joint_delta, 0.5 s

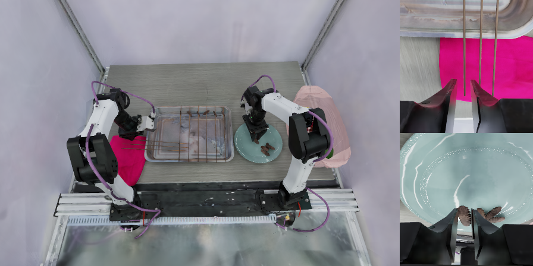R joints 15 107 75 -59 0 2, 284 -224 47, -2 -1 -100, 23 -97 0, 19. L joints 4 97 76 -71 15 95, 297 315 98, -2 -27 -96, -100 3 1, 17. Camera -154 37 941, 47 -1 -88, -5 -100 -1

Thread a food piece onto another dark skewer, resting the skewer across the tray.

R487509489527507557497 L500500500500500500501
